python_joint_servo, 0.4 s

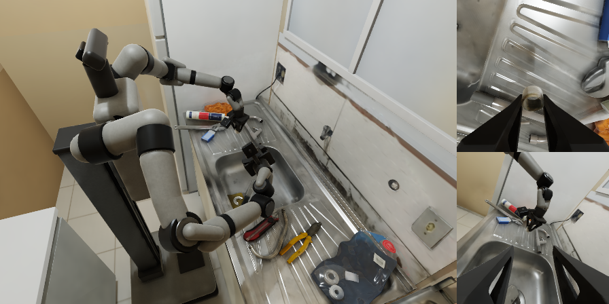R joints -15 57 -33 -102 27 -42 -54, 412 -65 225, 4 100 -9, 88 1 47, 54. L joints -36 46 -39 -82 -46 -42 -70, 471 251 69, 1 0 -100, -50 86 -1, 28. Camera 127 -670 854, 22 68 -70, 95 -30 0
right.servo_j([-0.262, 0.987, -0.584, -1.773, 0.480, -0.734, -0.939])
right.gripper.move(0.054)
left.servo_j([-0.635, 0.803, -0.681, -1.426, -0.798, -0.740, -1.218])
left.gripper.move(0.028)

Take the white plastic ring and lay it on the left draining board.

right.servo_j([-0.211, 0.914, -0.501, -1.716, 0.264, -0.895, -0.849])
right.gripper.move(0.055)
left.servo_j([-0.577, 0.736, -0.663, -1.348, -0.918, -0.746, -1.142])
left.gripper.move(0.000)
